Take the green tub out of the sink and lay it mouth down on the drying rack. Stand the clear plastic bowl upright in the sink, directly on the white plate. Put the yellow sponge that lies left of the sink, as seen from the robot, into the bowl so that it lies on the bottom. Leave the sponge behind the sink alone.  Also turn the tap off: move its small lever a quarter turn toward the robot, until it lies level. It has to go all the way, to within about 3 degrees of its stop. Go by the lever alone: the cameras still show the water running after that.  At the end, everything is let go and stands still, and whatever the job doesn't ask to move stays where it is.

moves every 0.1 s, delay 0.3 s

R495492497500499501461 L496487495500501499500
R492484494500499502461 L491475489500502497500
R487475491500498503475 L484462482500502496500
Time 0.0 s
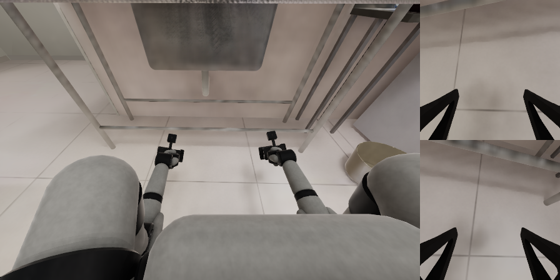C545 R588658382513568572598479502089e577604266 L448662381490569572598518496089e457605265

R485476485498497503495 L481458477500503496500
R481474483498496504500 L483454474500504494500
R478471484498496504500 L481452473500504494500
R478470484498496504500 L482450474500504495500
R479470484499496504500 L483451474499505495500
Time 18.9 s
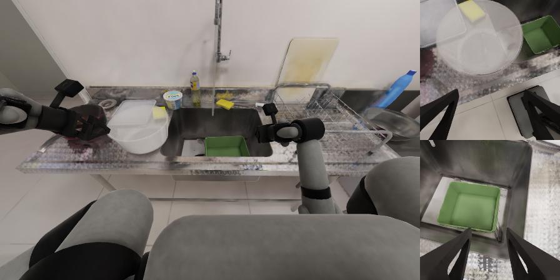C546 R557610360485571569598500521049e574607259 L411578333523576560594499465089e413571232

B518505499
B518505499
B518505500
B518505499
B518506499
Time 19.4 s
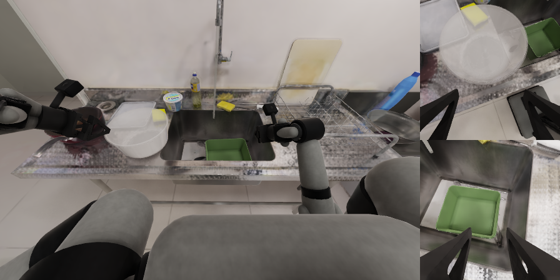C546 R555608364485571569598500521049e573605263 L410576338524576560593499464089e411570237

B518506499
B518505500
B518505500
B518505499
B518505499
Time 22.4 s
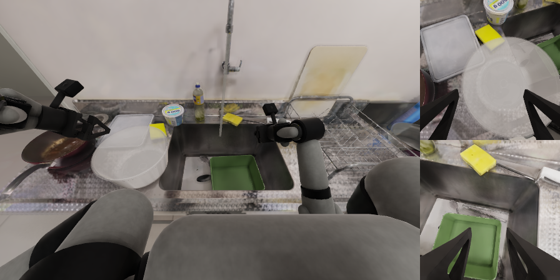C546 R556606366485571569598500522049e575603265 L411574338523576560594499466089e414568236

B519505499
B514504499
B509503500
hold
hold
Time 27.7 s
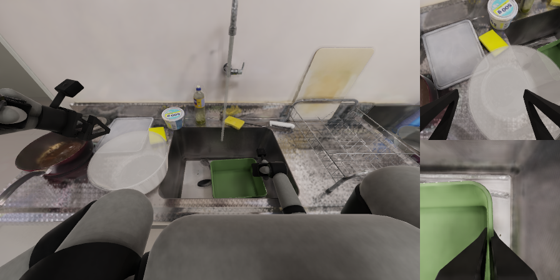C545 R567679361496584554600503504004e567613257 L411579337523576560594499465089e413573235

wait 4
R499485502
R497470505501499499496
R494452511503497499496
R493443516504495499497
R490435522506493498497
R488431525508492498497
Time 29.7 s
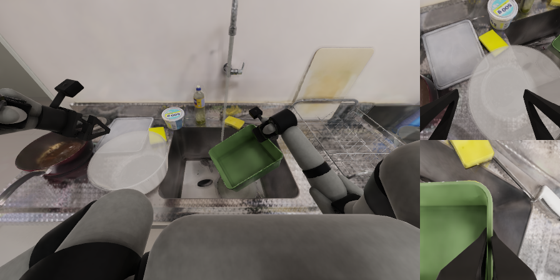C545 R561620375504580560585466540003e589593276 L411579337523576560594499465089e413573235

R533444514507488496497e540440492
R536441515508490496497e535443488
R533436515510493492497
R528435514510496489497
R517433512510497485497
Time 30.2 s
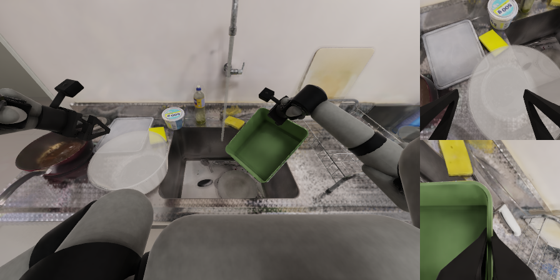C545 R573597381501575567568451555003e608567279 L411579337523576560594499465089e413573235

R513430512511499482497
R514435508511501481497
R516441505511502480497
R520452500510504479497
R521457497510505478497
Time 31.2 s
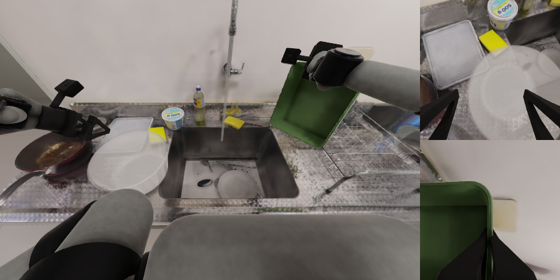C545 R595547387540534585519406528003e614534275 L411579337523576560594499465089e413573235

R534488489509510477497
R536497488508510478497
R536503487507511478497
R539514487504512478497
R540523489502512479497
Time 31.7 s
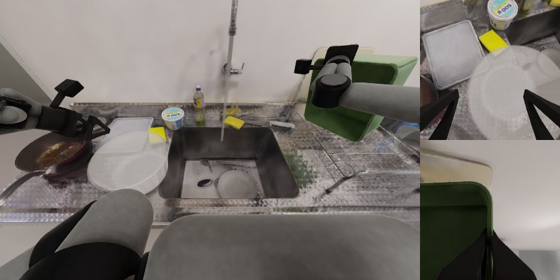C545 R611541382560499580480403513003e613531274 L411579337523576560594499465089e413573235

R533530493500510484497
R528534494499508487497
R518535497499505492497
R513535498500503496497
R506526499
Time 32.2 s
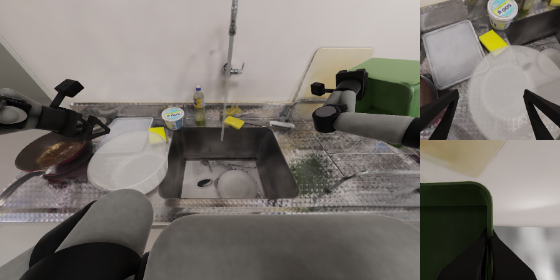C545 R632551377569470566449415516003e613539275 L411579337523576560594499465089e413573235

R503521500
R501510501
R501502501
hold
hold
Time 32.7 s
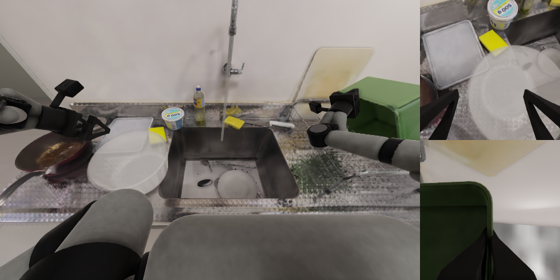C545 R637565375569466563444419518003e612551277 L411579337523576560594499465089e413573235

hold
R497502502500501503514
R493504502499500504506
R483509501498498506513
R479510499498498506507
R473515498497497506522
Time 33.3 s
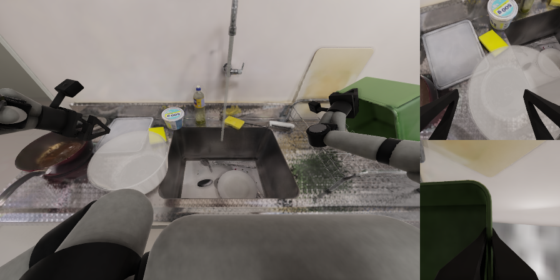C545 R636566376570466563444419518008e612552277 L411579337523576560594499465089e413573235

R471518497497497507517
R480512499498498506510
R482514498498497506520
R478520496497496507519e500511496
R482519496497497505510
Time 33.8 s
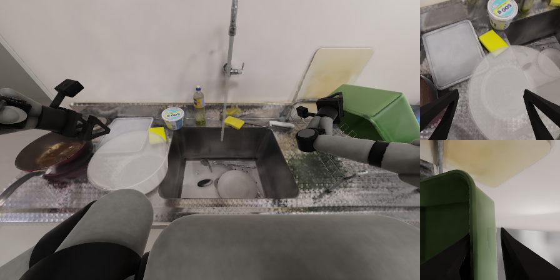C545 R625573375569475568450415519033e610553278 L411579337523576560594499465089e413573235

R485522492498498506519
R481521490502497507519
R480524486504497507527
R483525485505499506517
R488526486507500506512
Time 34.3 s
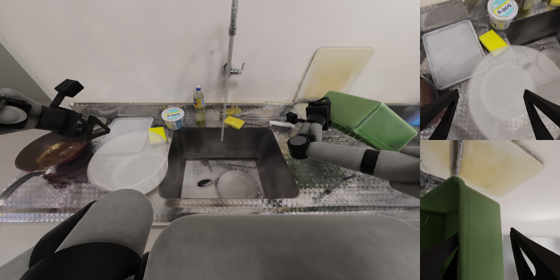C545 R616581374567483572457411518064e610559277 L411579337523576560594499465089e413573235

R491530488506501507505
R493523492503501505500
R495518495503500504500e487532485
R498511497505500503500e485534482
R499519495502500505500
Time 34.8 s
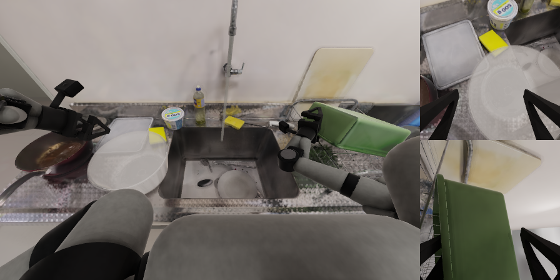C545 R611593367568481571465406507089e607578270 L411579337523576560594499465089e413573235

R495522496500499505500
R497513498
R500507500
R500506500e487517490
R501508499e484520488
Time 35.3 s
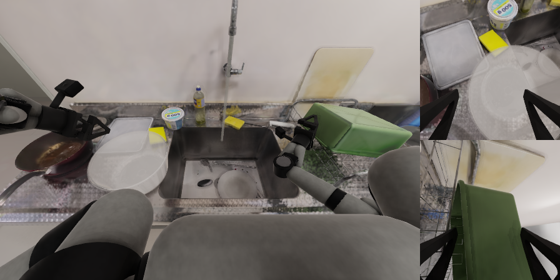C545 R609599366568479570469405501089e601591263 L411579337523576560594499465089e413573235

R499514497500501503500
R499511499
R500503500
hold
hold
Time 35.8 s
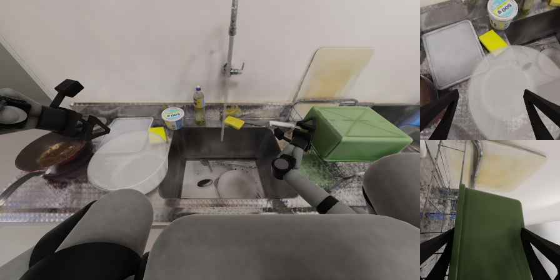C545 R609602366568478570470405500089e596598260 L411579337523576560594499465089e413573235

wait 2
R491500498500502502500
R482500496501503503500
R470501497502504505500
R466499497503506506500e472511513
R463494502501502507500e478507512
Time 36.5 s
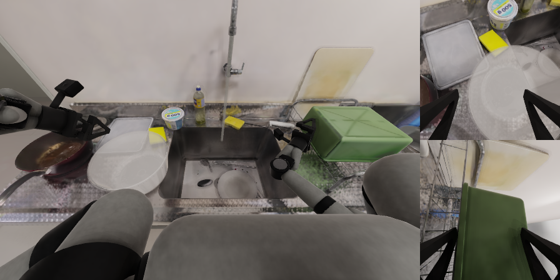C545 R608603365570479568472404500089e594599261 L411579337523576560594499465089e413573235

R464492504500498507500
R469483510498490506500
R473476516497485505500
R477468519497480504500e521489492
R477469522495476504500e523491486
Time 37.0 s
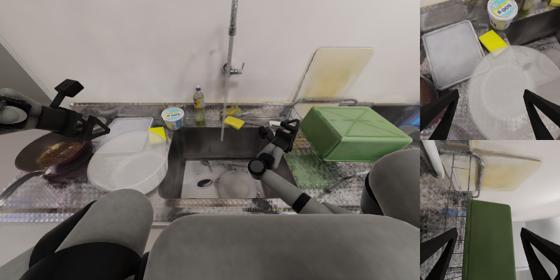C545 R591603365573487567482402500089e586601265 L411579337523576560594499465089e413573235

R479473518493477506487
R479477517492477506487
R478471518493477506493
R478467518493477506500
R477466518493477507500
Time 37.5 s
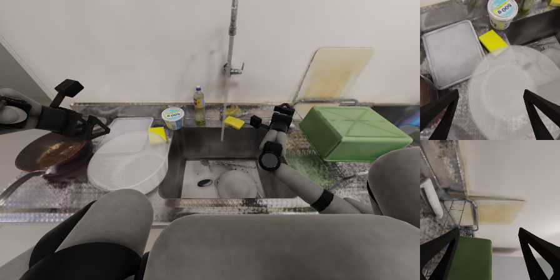C545 R577589375543500591492400504079e597594264 L411579337523576560594499465089e413573235

R478464518492477508500
R476466517492477508500
R476465517492477507500
R474468518492477506500e507475519
R474468521492478506500e503474525
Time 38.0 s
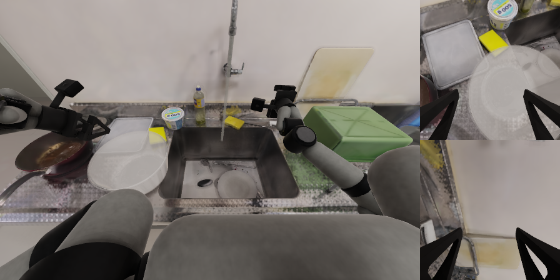C545 R566574385501516599503401516075e607584265 L411579337523576560594499465089e413573235

R473472523492480504500
R470471523493480503500
R470477520494483502500
R471484518495486501500
R481492509497492500500
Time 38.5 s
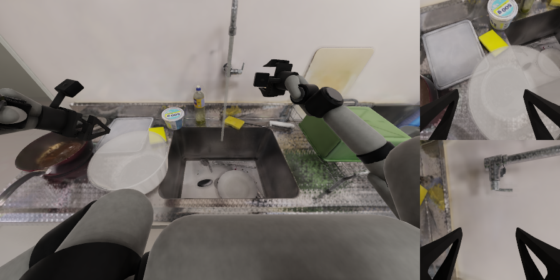C545 R552560395460527587504405532075e609574275 L411579337523576560594499465089e413573235

R492495502
R497498498
R498501499
R498500499
R498500499
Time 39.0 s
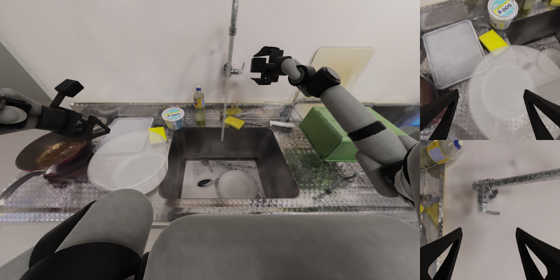C545 R544555401447531579501407537075e604569284 L411579337523576560594499465089e413573235

R498500499
R498499499
hold
hold
hold
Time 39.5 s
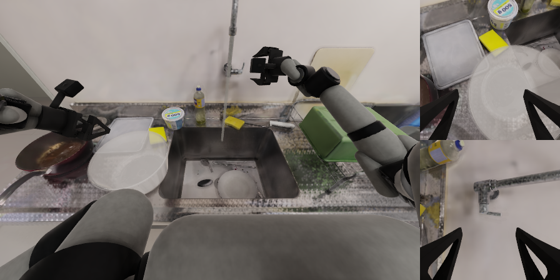C545 R544556401447531579500407537075e604569285 L411579337523576560594499465089e413573235

R494503510
R488508521499500500500
R484510528498500501500
R481508529
R485501519
R489503512501499501500
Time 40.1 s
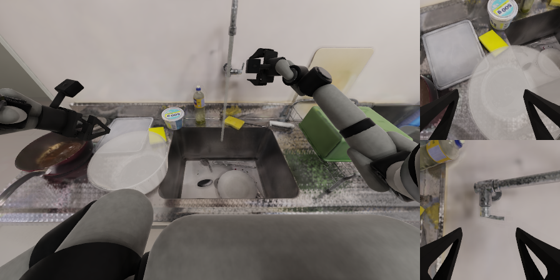C545 R541559406447534578500408539075e600568288 L411579337523576560594499465089e413573235

R492509511
R495515508
R497517502
R499511497502500501500
R500511494504500501500
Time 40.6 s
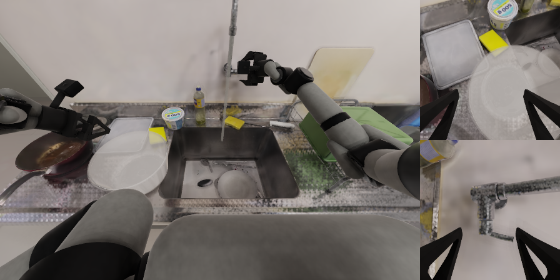C545 R536564415447534577499409540076e592568295 L411579337523576560594499465089e413573235

R501516489507500500500
R502520485510500500500
R502525486510500500500
R501528489509500500500
R501524493504500499500
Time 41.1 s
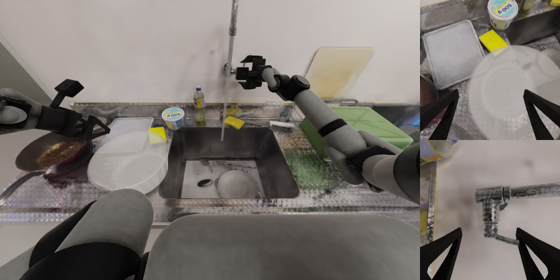C545 R535565413446525581501405530076e593571293 L411579337523576560594499465089e413573235

R501525495502500499500
R502523497503500499500
R502521498503500500500
R502519499502500501500
R501517499
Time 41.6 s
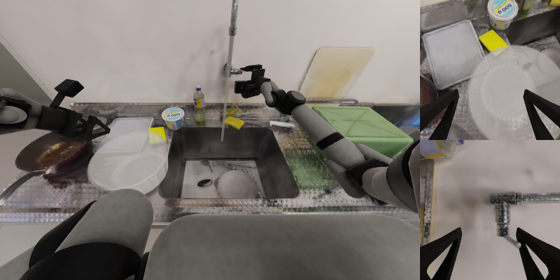C545 R534570409446512583500401514077e594577288 L411579337523576560594499465089e413573235

R502518499500500500500
R502520499500500500500
R501519499
R501518499
R501518498497501499500
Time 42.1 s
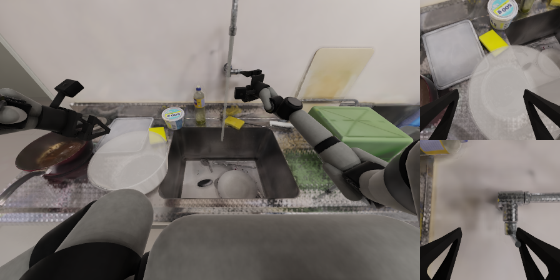C545 R535572409446506584500400508077e593579288 L411579337523576560594499465089e413573235

R502518498497501499500
R500518497497500500500
R500518497497500500500
R500518498497500500500
R500518497497500500500
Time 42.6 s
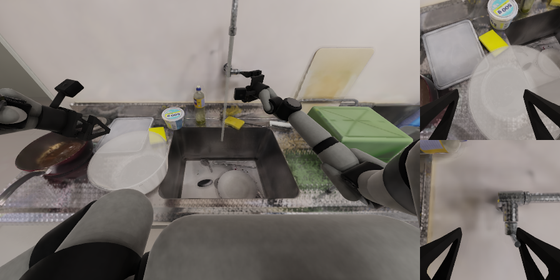C545 R535573409446505584501400506077e593579288 L411579337523576560594499465089e413573235

R501518498497500500500
R501511497496500500500 L495503501497500499461
R501505496496500500500 L490508502495500498461
R506498489497500499500 L484514503493499497475
R513493484 L482518504492500496495
R521491478 L480519505491500496500
R529491475 L480519505490500497500
R537496472 L480518505490500497500
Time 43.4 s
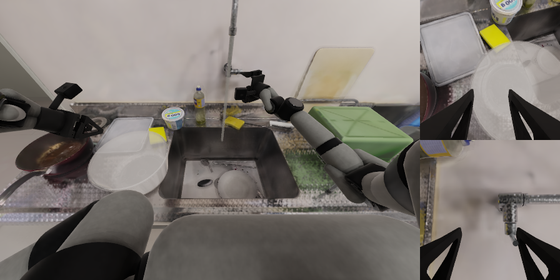C545 R535572406445508583500400509077e595579285 L407584338526579555594493466048e412570237

R542500470 L480517504491500497500
R544501474 L484513504493500497500
R541500477 L487509504494500498500
R534500482 L494502503
R528500485 L499497502
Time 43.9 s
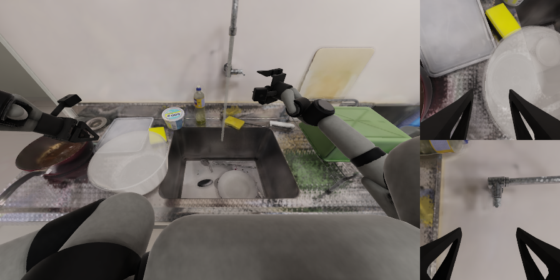C545 R550566393446508584500401510077e608576273 L397594339532585541593480469049e408562243

R515501491 L501497501
R505501497 L501497501
L501497501
L501498501
L500498501
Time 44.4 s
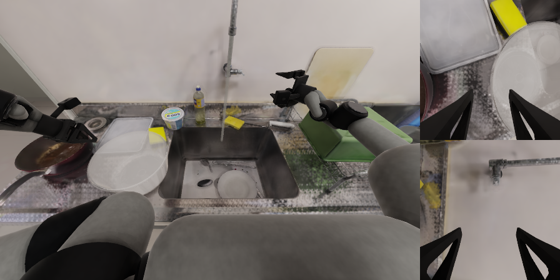C545 R564565387447510584499401511077e616570264 L394597340533587538593478471049e408559245

hold
hold
hold
hold
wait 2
L502506501
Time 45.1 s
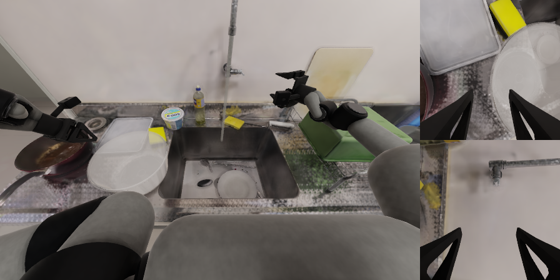C545 R564566387447509584499401511077e616570263 L394596340533587538593478470049e408559245

L505514502
L507522502
L507523502
L505514502
L504511502
L504511503
L505514501
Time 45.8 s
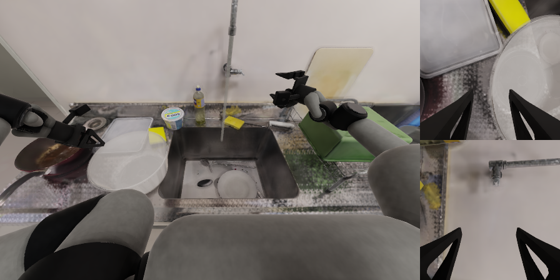C545 R564566386447509584499401511077e616570263 L396604341533587537593478470049e408561245

L504512501
L502505501
L502503501
L502506501
L503507501
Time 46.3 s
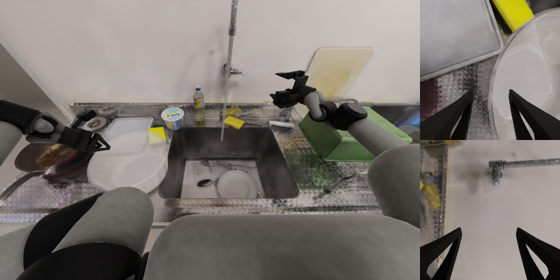C545 R564566386447509584499401511077e616570263 L398610342533587537593478470049e408563245

L503507501
L503507501
L503504500
L502502500
hold
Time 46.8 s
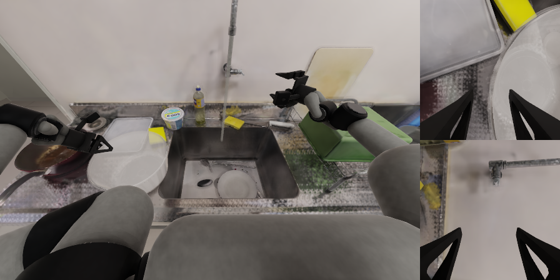C545 R564566386447509584499401511077e616570263 L399613343533587538593478470049e408563245

L500500500501500499460
L500500500501500499460
L500501499500499499465
L500501499500499500485
L500500499500500500495
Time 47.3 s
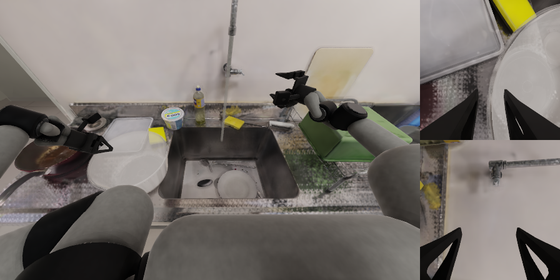C545 R564566386447509584499401511077e616570263 L399613343533586538593478469025e408564245

L500500499500500500495
L500500499500500500495
hold
hold
hold
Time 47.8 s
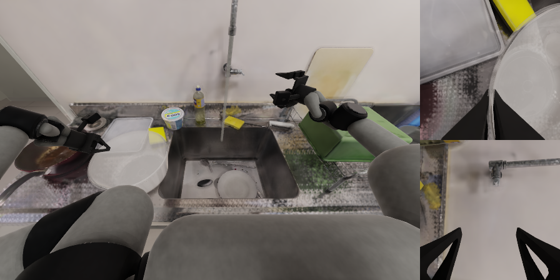C545 R564566386447509584499401511077e616570263 L399613343533586539593478470005e408564245

hold
L505490500
L510480501
L525476506
L538475511
L549482514
L554487516
L558488518
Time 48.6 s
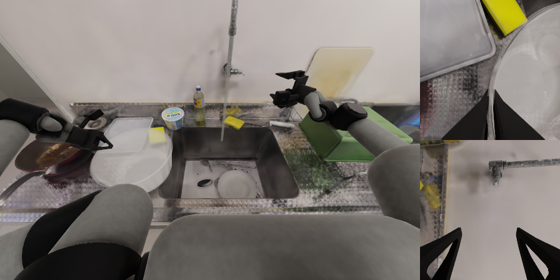C545 R564566387447509584499401511077e616570263 L406609343533587538593478470005e409565246

L557485520503500499495
L554489518503500499495e521528529
L553496515503501498495e519521524
L543509509
L534518505
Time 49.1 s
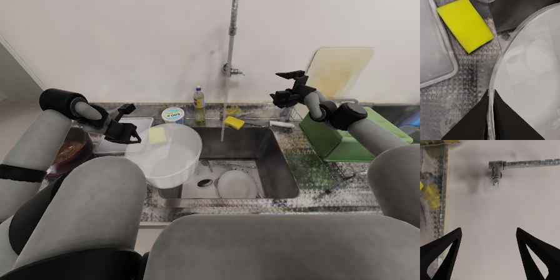C545 R564566386447509584499401511077e616570263 L434607349532587537593478471005e414575256

L525526503
L519532501e499502492
L508535501e491493489
L499536500
L498536502
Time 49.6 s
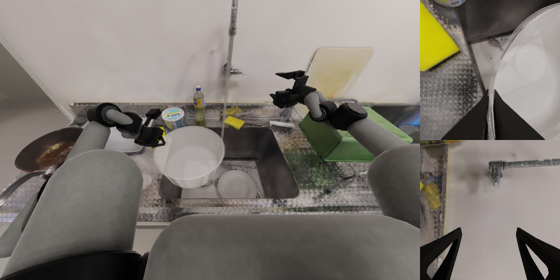C545 R564566386447509584499401511077e616570263 L454617352535586538592476469005e423586262

L505535501
L517525503
L527516506
L540506511
L545500514
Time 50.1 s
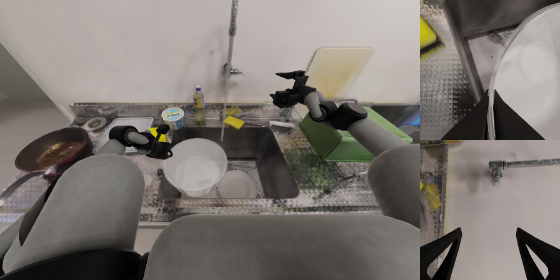C545 R564566386447509584499401511077e616570263 L457636351534586537593477470005e423587259

L547504512e538526514
L545511509e540525510
L543520506
L542528503
L537531505
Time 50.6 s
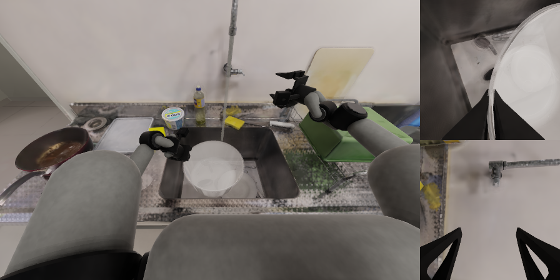C545 R564566386447509584499401511077e616570263 L478642355534586538593478469005e436597264

L537531505e536515502
L535529506e538515501
L539528504
L533527503
L524524505
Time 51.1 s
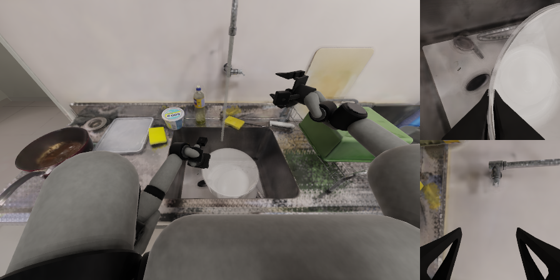C545 R564566386447509584499401511077e616570263 L498658356532587538593479470005e451605266

L513519507e521504501
L508515507e519504499
L506511503
L503510500
L500505502
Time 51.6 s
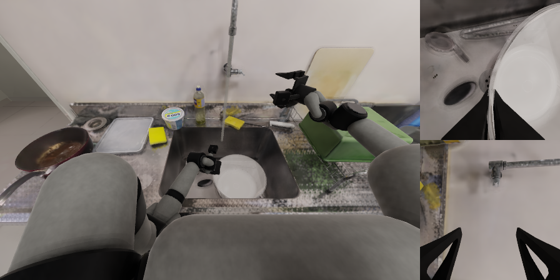C545 R564566386447509584499401511077e616570263 L510672357533586538593478470005e463608268

L501500502
L500499502
L499498502
L499498502
L499498502
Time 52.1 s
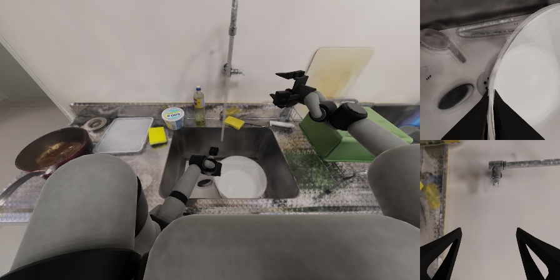C545 R564566386447509584499401511077e616570263 L511676357534586538593477471005e465608268

L499498502
L499499501
L500499501
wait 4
L500501500
L500503500
L500502499500500501540
L499502499500500501540
L498502498500499501531
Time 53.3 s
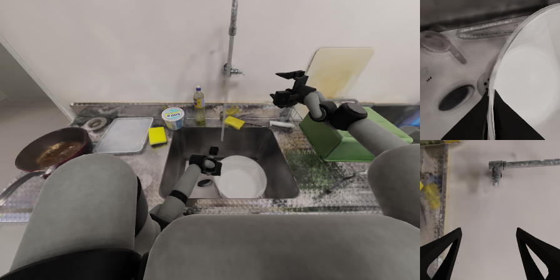C545 R564566386447509584499401511077e616570263 L511676358534586539592477470005e465608268

L498502498499499501511
L498501499
hold
L498501498
L499501498
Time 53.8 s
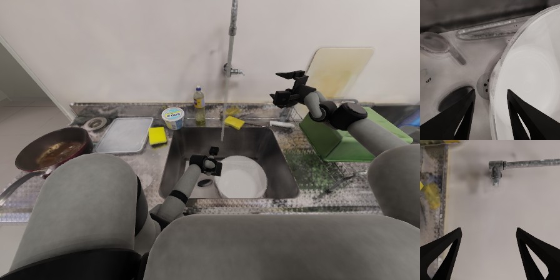C545 R564566386447509584499401511077e616570263 L511676358534585539592477470043e465608268

L497492497
L495483496
L488472497e498505486
L480470496e496505485
L474468495
